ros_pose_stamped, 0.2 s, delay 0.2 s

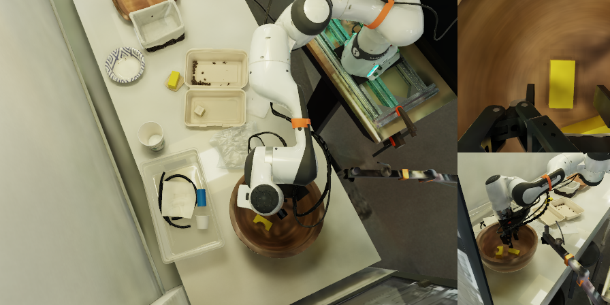R 569 296 93, -20 -3 -98, -15 99 0, 60. Camera 768 360 1296, -12 -22 -97, -87 48 0
pose: {position: {x: 0.5693, y: 0.2959, z: 0.0931}, orientation: {x: 0.076, y: -0.992, z: 0.007, w: 0.100}}
gripper: {position: 0.0596}

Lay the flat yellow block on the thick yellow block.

pose: {position: {x: 0.5697, y: 0.3048, z: 0.0611}, orientation: {x: 0.071, y: -0.992, z: 0.010, w: 0.102}}
gripper: {position: 0.0600}
